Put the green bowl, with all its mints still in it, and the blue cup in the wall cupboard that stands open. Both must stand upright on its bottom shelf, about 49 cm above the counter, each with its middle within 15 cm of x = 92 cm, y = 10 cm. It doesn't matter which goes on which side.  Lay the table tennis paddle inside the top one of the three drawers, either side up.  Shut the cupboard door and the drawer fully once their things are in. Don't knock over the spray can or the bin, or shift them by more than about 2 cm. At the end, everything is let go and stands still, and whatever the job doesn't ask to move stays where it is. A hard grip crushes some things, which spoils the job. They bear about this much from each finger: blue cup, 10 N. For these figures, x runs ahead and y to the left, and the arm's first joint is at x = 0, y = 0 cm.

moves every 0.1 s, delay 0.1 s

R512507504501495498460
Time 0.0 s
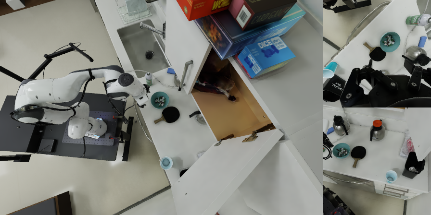C572 R469732340518598511528484595088e339659310

R524514508502491496460
R536521513504487494460
R542526516505485493465
R545527517506483493474
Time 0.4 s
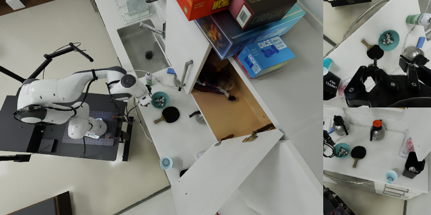C572 R475735341521597513520482596062e344658310

R546526516506483493484
R548523517506483493493
R549521517506483492500
R538513514505487494500
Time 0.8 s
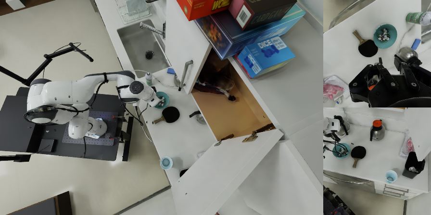C572 R486744345524595522503477597041e355658309

R539514514505487494500
R541514515505486493500
R543516516505485492500
R546521516506482491500
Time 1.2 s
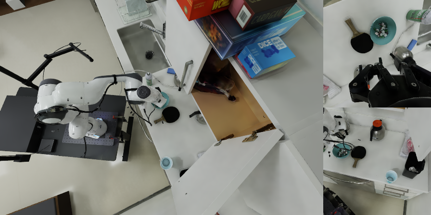C572 R495750349526592529489473596041e365659309

R547525517506479490500
R537519512505484492500
R533519511505483491500
R530518511506481490500
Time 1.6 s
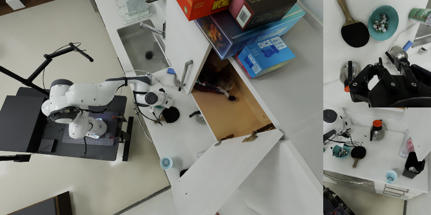C572 R504757353526589538470470591041e377661310

R526519510507478488500
R524521507507477487500
R519522504507476487500
R514521504507476487500
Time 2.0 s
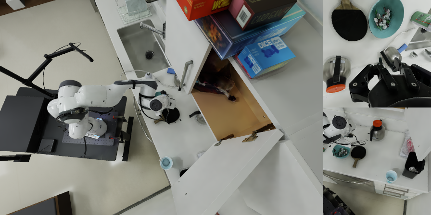C572 R509764356525584549449468580041e384664310

R507518505508475487500
R501516506508474488500
R496514504509474488500
R493513503509474488500
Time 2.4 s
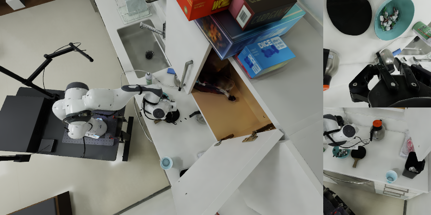C572 R509772356521578559428471563041e391667308

R490513502509475488500
R487513502509475488500
R483512501509475488500
R480512501509475488500
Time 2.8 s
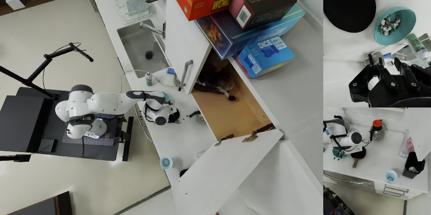C572 R504778356512572568412476541041e395669306

R478512500510475488500
R475512499510475487500
R474512498510475487500
R472513497510475488500
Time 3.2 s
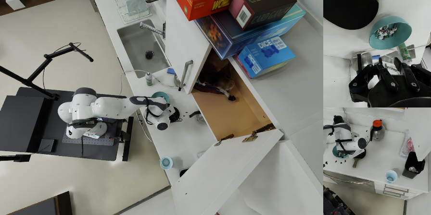C572 R497783356501566575403484516041e398671303

R471513497509475488500
R469514496508475488500
R468514495508474488500
R469514495507475489500
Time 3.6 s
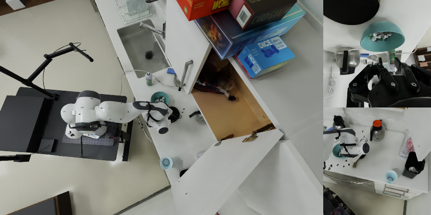C572 R489788355490560579400495492041e401674300

R477509495506481492500
R481507496505484492500
R484505496505485493500
R485504496505485493500
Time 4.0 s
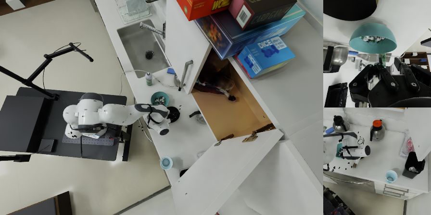C572 R481793354480557580404504474041e404676298

R487503496504487494500
R491501496504490496500
R493500496503491497500
R494500496503491497500
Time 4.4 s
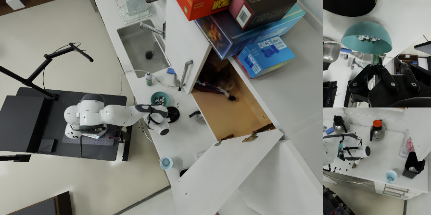C572 R477795354475556579407509464041e405677298

R494500496503491496500
R494500496504491496500
R494500496504492497500
R497498496503494498500e503505488
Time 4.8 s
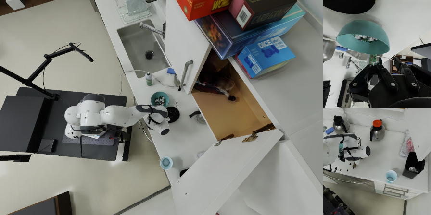C572 R475796353471556578410512458041e406677297

R499497497502496498500e503504489
R501496497502497499500
R503497497502498499500
R503498497
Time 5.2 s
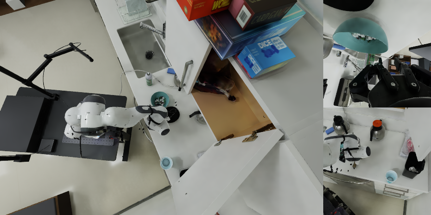C572 R474796353470555578411513456041e406678295

R503498497
R502498498
R501498498
R500498499
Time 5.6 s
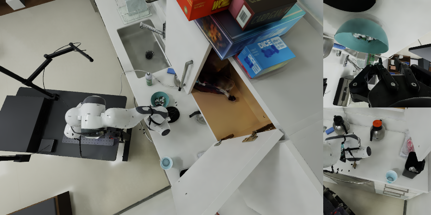C572 R474796353469555578412515455041e406679294

hold
hold
hold
hold
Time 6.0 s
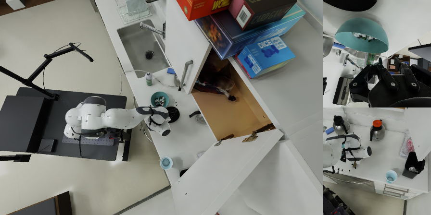C572 R474796352469554578412515455041e407679294

R497509507
R494519513
R492527518499500500500
R492531518
R494530517
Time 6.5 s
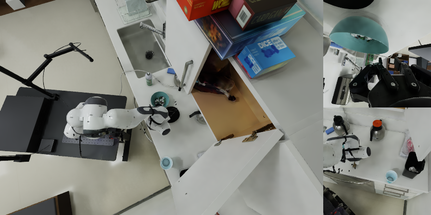C572 R473799355467553578413514453041e408681294

R495526514497501498500e507507498
R497522511497502498500e505506496
R498518508498502498500
R498516503498502498500
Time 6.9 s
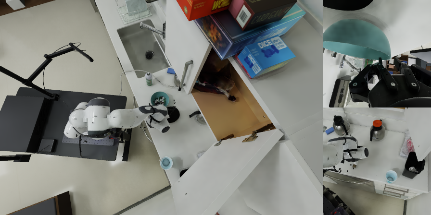C572 R471805360466553578413515452041e412684293

R498516500497502499500
R498516500497502498500
R498516501497502498500e502504492
R498514501497502498500e501503491
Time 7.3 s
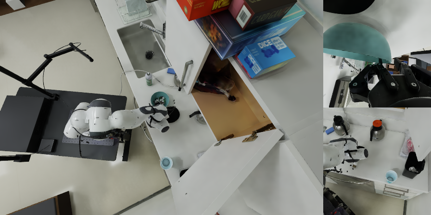C572 R471808361467553578413515453041e413685292

R498511500497502499500
R498508498497502500500
R498507498497502500500
R498506499497502500500
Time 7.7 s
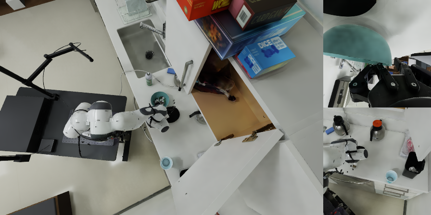C572 R471809361467552578413516453041e414687290

R498506499497502500500
R497506499497502500500
R497504499497502500460
R498501499498501500460
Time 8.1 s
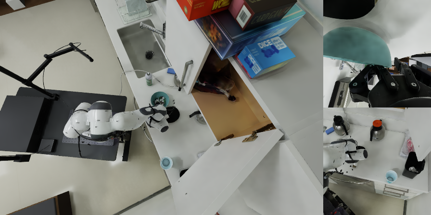C572 R471811361468554578413516453039e414687290

R499499499499501500463
R499497498499500500472
R499498498499500500481e498499493
R499498498499500500491e498499493
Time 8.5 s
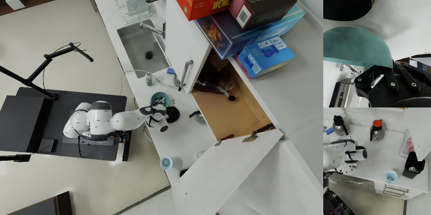C572 R471811361468555578413515454009e413687290

R499499498500500500491
R499499499501500500491
hold
R501499502
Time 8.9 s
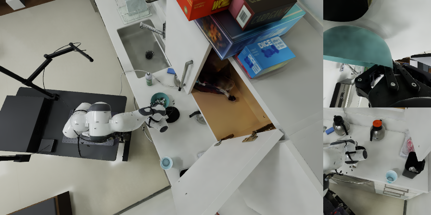C572 R470811360469555577412514454009e413686288

R501499502
R501499502
hold
hold
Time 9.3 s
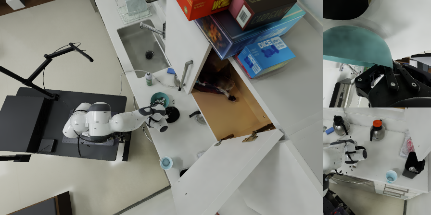C572 R470811361468555577412515454009e413686288

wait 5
R501487501
R502474501
R503461498500502500491
R504450494500504501492
R507438484500511502492
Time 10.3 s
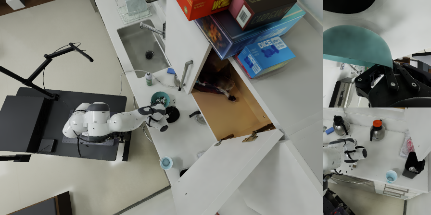C572 R472805361470555578413516454009e409683288

R509431476500517502492
R510427467500522502492e441453509
R509426462500525502492e436453515
R509426460500527502492
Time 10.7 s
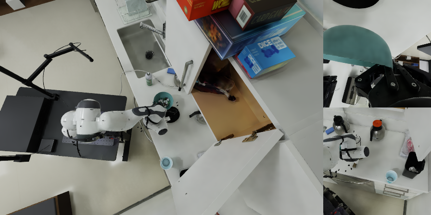C572 R479789354482555581407516468009e400675289

R509428461500528502492
R510428463500527502492
R511427466500527502492
R514426468501527501492
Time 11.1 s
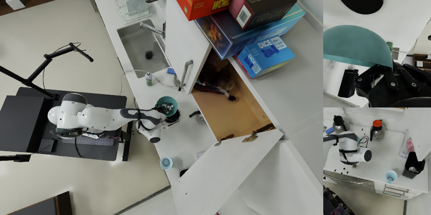C572 R485770341503555583401516493009e385665294

R516425468501527501492
R518424469502526501492
R519423470502525501492
R522423472502525500492
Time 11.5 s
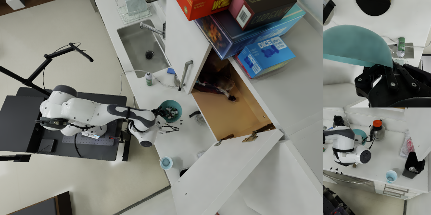C572 R492751331524557579403515518009e372660303

R525422473503525500492
R530420473503525499492
R534420473502525498492
R537420474502524498492
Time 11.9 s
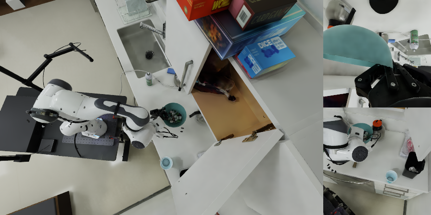C572 R499732323540557571409515540009e364658310

R538420475503523498492
R539420476503523498492
R540422476503522499492
R540423475502522499492
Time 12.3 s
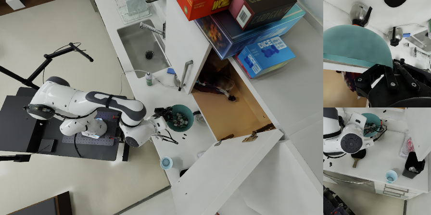C572 R510711315556556561421516559009e361658313

R541424476502522499492
R544425478502521499492
R549427479503521499492
R553440486503517499492
